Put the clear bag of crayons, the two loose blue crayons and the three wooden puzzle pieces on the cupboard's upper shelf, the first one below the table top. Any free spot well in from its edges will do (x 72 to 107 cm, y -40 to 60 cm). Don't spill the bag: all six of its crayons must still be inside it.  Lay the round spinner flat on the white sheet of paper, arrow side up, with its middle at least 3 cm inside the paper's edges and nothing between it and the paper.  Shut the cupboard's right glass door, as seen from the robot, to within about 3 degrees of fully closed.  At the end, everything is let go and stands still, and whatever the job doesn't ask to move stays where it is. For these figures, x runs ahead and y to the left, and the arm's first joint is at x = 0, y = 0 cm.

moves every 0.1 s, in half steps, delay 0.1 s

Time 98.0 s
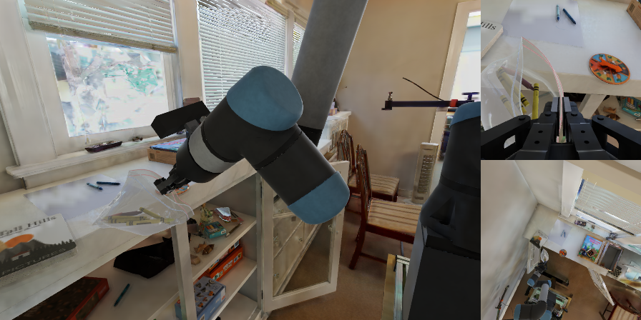C516 R463545359439557555557483580003

R443688477495466491497
R448718471495462491497
R460726469495460493497
R476710469495464495497
R489668475497472496497
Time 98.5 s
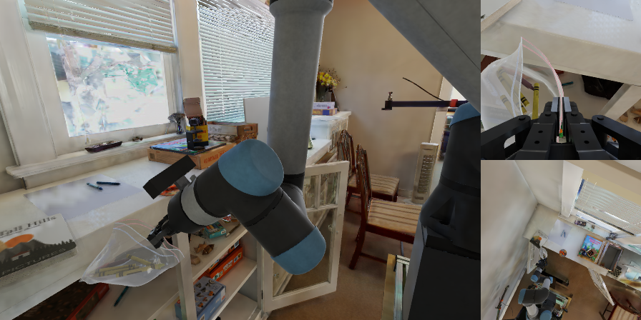C516 R454571355433561543542483589003

R498616482497480496497
R503572490498488498497
R503540496500494498497
R504522499
R502514502
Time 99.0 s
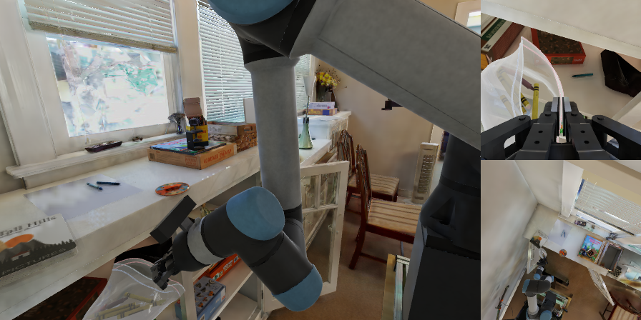C516 R453587352430562535532484593003

R503510504
R503508504
R503504504
R500502502
hold
